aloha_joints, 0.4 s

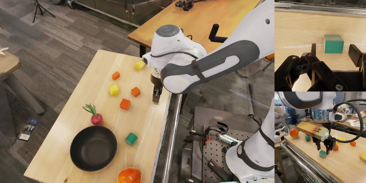R joints -2 -6 -18 -147 -4 141 -18, 419 -146 44, 0 -1 -100, -4 100 -1, 61. Camera 384 329 722, 15 -57 -81, -97 -26 0
[-0.031, -0.112, -0.308, -2.562, -0.066, 2.460, -0.319, 0.69]

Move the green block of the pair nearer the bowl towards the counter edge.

[-0.029, -0.057, -0.310, -2.586, -0.018, 2.532, -0.357, 0.43]
